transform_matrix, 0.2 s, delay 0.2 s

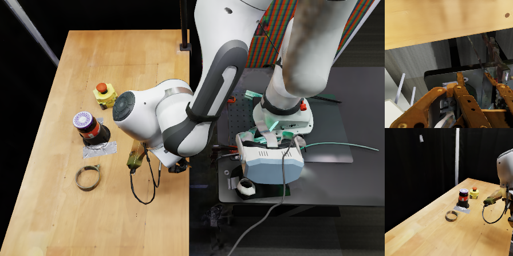R 298 226 114, -39 0 -92, -11 -99 5, 30. Camera 266 491 865, 3 -45 -89, -100 -6 0
matrix: 0.912 -0.113 -0.394 0.298 -0.122 -0.993 0.001 0.226 -0.391 0.047 -0.919 0.114; gripper: 0.030

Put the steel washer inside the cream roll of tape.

matrix: 0.883 -0.005 -0.469 0.251 -0.006 -1.000 0.000 0.222 -0.469 0.003 -0.883 0.108
